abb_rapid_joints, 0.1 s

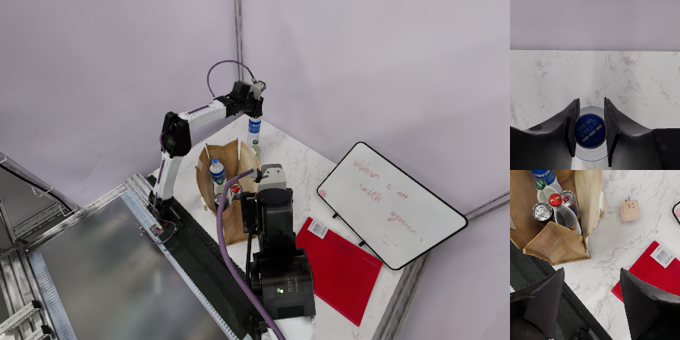R joints 47 65 95 -63 0 0, 183 -95 372, 55 63 -55, 76 -66 0, 59. L joints 3 126 116 -18 1 1, 627 333 206, 88 3 -47, 3 -100 0, 26. Camera -2 -240 858, 43 41 -80, 69 -72 0
T_ROB_R: MoveAbsJ [47.2,65.2,94.5,-62.9,-0.2,-0.1], vmax, fine, tool0;
T_ROB_R: g_MoveTo 59.4;
T_ROB_L: MoveAbsJ [2.8,126.1,116.1,-17.8,0.8,0.8], vmax, fine, tool0;
T_ROB_L: g_MoveTo 26.4;

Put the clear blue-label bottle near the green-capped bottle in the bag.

T_ROB_R: g_MoveTo 59.6;
T_ROB_L: MoveAbsJ [2.8,125.2,128.0,-22.4,0.8,0.6], vmax, fine, tool0;
T_ROB_L: g_MoveTo 0.0;
